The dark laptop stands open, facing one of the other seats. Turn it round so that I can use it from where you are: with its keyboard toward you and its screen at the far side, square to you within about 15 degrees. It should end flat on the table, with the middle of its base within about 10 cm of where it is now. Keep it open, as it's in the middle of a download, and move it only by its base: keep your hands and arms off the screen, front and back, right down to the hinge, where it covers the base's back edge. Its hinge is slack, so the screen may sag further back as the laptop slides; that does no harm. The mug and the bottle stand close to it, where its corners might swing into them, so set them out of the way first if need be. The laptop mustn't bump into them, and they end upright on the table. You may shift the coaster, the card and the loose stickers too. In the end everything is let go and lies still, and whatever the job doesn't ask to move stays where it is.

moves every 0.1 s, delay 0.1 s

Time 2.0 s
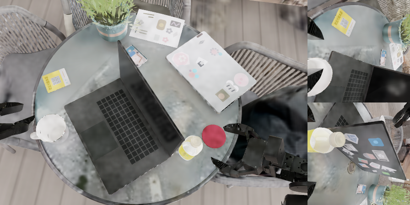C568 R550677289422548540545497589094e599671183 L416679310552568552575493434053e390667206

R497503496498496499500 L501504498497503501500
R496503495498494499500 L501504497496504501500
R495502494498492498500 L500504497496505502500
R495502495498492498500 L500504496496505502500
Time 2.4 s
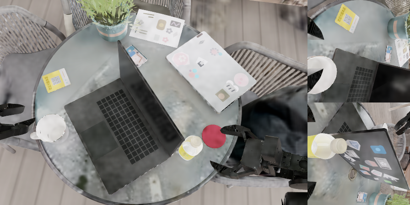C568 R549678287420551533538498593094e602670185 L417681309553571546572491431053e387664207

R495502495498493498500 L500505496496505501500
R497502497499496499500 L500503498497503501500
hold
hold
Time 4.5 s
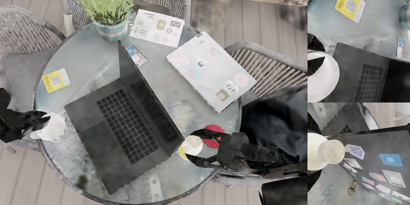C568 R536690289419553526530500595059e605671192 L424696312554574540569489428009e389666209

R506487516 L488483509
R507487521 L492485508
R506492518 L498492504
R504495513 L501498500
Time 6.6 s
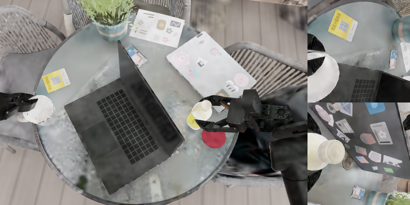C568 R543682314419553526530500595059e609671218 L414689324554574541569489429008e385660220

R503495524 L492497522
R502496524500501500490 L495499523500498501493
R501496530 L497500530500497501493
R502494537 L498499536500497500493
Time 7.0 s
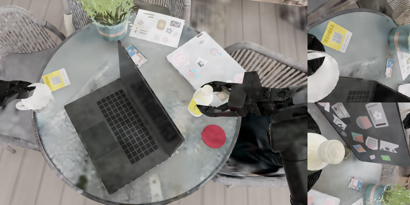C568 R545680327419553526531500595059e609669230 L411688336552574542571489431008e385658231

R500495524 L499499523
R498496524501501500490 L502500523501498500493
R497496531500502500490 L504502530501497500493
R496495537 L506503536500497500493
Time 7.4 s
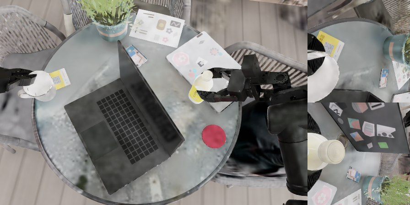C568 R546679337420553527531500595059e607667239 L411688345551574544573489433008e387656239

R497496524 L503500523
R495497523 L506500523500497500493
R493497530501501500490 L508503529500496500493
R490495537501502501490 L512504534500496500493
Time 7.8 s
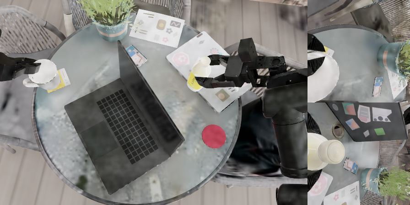C568 R544678350420553528533500594059e603665250 L413689358549574546576489436008e393655250

R494497523 L507501522
R492497523500502500490 L509502522501497500493
R488498530 L511505528500496500493
R483497535500502500490 L517506533500496500493
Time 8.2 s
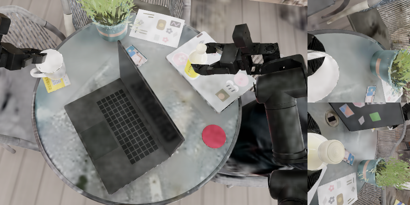C568 R541677361421553530536500593059e597662259 L416690368546574549580489440008e399654258

R490498522 L510502521500497500493
R488498520500502500490 L509503518500497500493
R483500526501503500490 L510506521500495500493
R476500530501503501490 L517507525500495500493
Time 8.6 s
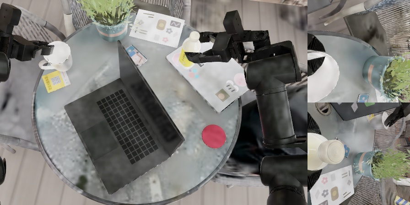C568 R537676372422553533539500592059e590658267 L420692377544574551583489445008e406652266

R485500519 L511504516
R484501518500503500490 L507504510500498500493
R479503523500505499490 L505507509500497500493
R470504524500504500490 L509509510500497500493
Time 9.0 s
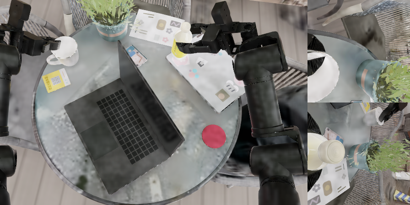C568 R530677381423553537543500590059e583655273 L424695383541574553585489449008e412651271

R481502515 L505505507
R482506512500503500490 L502502503500499500536
R477510515500505500490 L500502500500500500536
R471510514500504501490 L501502500500500500530
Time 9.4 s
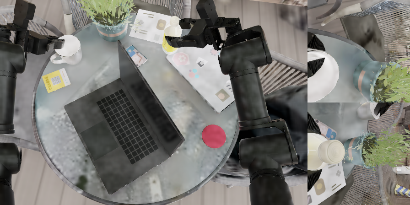C568 R521680388426553541548500588059e575652278 L425696386540574554586489450022e414651272

R482506509e492493505 L501502499500500500512
R489507506500502500490e498495503 L500502499
R492510505500503498490 L500503499
R489511503 L500502500
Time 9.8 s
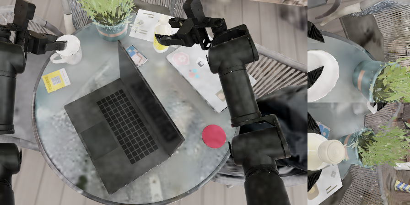C568 R515683392427553544552500585059e570650280 L425696386541574554586489450042e414651272

R489509502500501500490
R494508502
R496507501
R497508500e504499500
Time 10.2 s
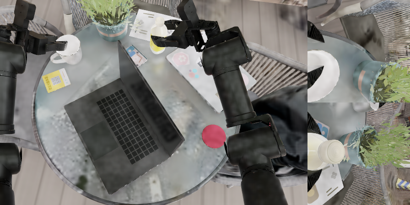C568 R512686393428553545553500585059e568650280 L425696386540574554586489450042e415651272

R497508500e505498500
R500507501
R499505501501501500490
R499502501501501500526
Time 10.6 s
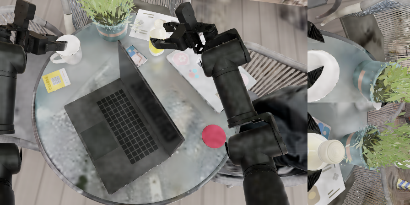C568 R511689393428553545554500584059e568650280 L425696386540574554586489450042e415651272

R498501499500500500526
R498501500500500500523
R498500500500500500511
hold
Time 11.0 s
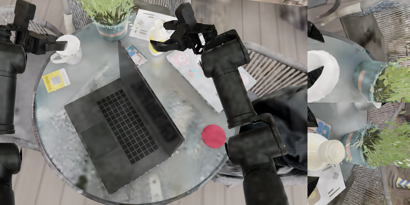C568 R511690393429553546554500584084e568650280 L425696386540574554586489450042e415651272

hold
hold
hold
hold
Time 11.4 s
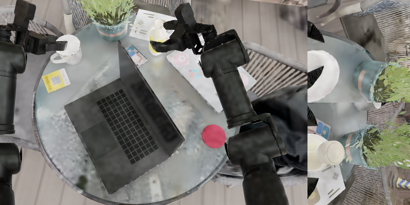C568 R511690393429553546554500584085e568650280 L425696386540574554586489450042e415651272

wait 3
R510487494 L496490494
R520473487 L492481489
R524473487503496498500 L487473486
R519481487505491495500 L488473485
R521496483506487493500 L494481489501506502500
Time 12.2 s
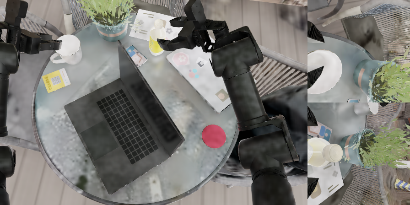C568 R516682389428553545552498585085e576652278 L423690382540574554586489450042e411651270

R526504479506484492500 L499490493503511504500
R530511476503487493500 L501497493502511504500
R529512474501491495500 L502498493502509503500
R527511473501491496500 L503499494502508503500
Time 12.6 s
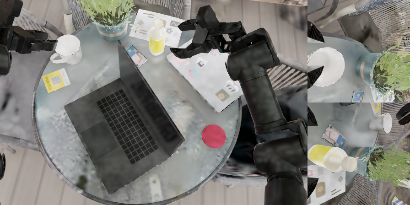C568 R527681380426557534532487594085e586651274 L422684379544574551580495440042e406649267

R517508482500494498500 L502500495501506502500
R517507481498496498485 L503500494500506502500
R519505474498494498485 L504499493501507503500
R525506471498494498487 L504498493502508503500
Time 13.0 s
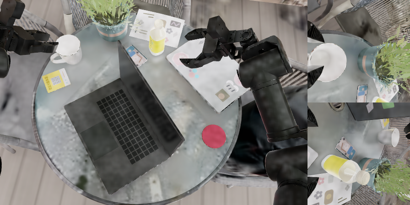C568 R534684371425560527523486596080e594652269 L423683377546574549574498432042e404649266

R516505481499496499494 L502499495501505502500
R515503479498497499486 L503501494501505502500
R517502472497496499487 L505499492501507503500
R522502468497496498490 L505500491501508503500
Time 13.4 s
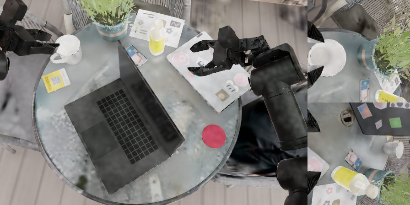C568 R541685361424562520517488598065e601653264 L425682375548574547567503426042e402649264

R514502478498497499500 L503500495501506502500
R512500477497498499487 L503501494501506502495
R513498470496498499487 L505500492502507502495
R517497466496498498490 L505500491502508503500
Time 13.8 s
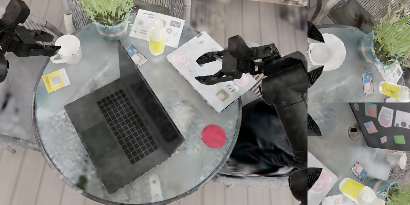C568 R547685351425564515513492599053e608652257 L427681373550574544560507420041e400649263

R510499477497498499500 L504501493501505502500
R508497476497499499487 L504500494501505502495
R508495468496499498487 L505500492501507502495
R511493464496499498490 L505500491501508503500
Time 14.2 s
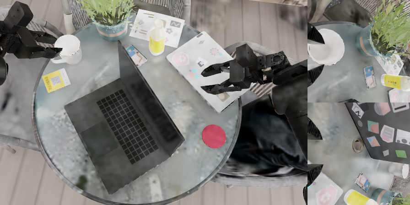C568 R550684341425565510511496599044e614651251 L429681371552575542554510416037e399650262

R506496476 L503501494501505502500
R504496476497500498486 L503501494501506502494
R503493469496501498487 L504501492502507503494
R504489465496500497490e515489477 L505501492502508503495
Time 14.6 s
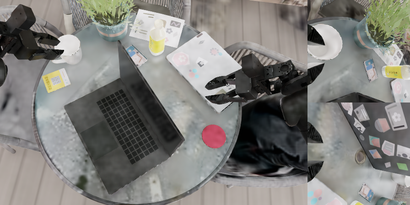C568 R553681328427568507510501599028e621647242 L431680368554575539544514411031e398649261

R503494476497500498500e509494485 L504502494501505502500
R499493475498501499487 L503502494501505502494
R499492469497502498487 L503501493501507502494
R498489464496501496490 L504501492501508503500
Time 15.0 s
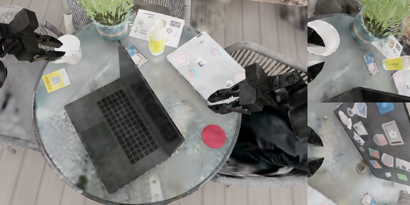C568 R553678317428570505512505599016e626642235 L433680366555575536536518408025e397649260

R498494476497500497500 L502502495501505502500
R496494476498501498490 L502501495502506502493
R493493470497503497491 L504501493502509503494
R494492470498502496500 L503503492501508503495
